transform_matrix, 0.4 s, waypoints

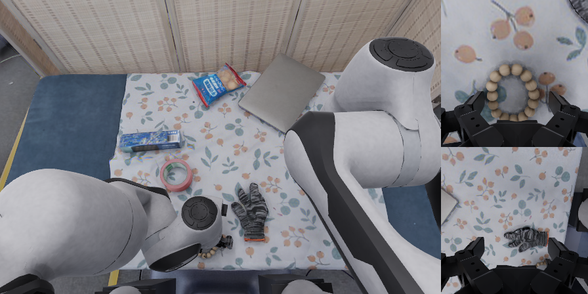R 325 -242 300, -3 1 -100, -100 -4 3, 85. L 180 13 16, -10 1 -100, -22 -98 1, 85. Camera 120 -34 868, 40 0 -92, -3 -100 -1
right matrix: 0.036 -0.999 -0.031 0.325 -0.999 -0.036 0.008 -0.242 -0.009 0.031 -0.999 0.300; gripper: 0.085
left matrix: 0.971 -0.217 -0.098 0.180 -0.218 -0.976 0.008 0.013 -0.098 0.014 -0.995 0.016; gripper: 0.085

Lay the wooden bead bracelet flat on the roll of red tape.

left matrix: 0.972 -0.217 -0.089 0.181 -0.217 -0.976 0.018 0.016 -0.090 0.002 -0.996 0.016; gripper: 0.032
